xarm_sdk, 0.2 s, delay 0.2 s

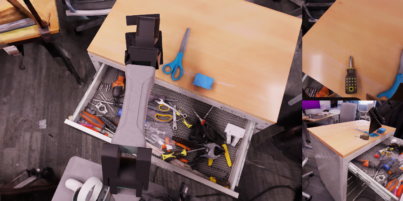R 499 203 64, 56 35 -75, 52 -85 0, 57. Camera 148 1 763, 31 16 -94, 45 -89 0
arm.set_servo_cartesian([499.3, 203.1, 64.4, -179.7, -41.1, 31.3])
arm.set_gripper_position(653)

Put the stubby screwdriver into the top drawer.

arm.set_servo_cartesian([510.6, 210.0, 48.8, -180.0, -42.0, 32.6])
arm.set_gripper_position(651)
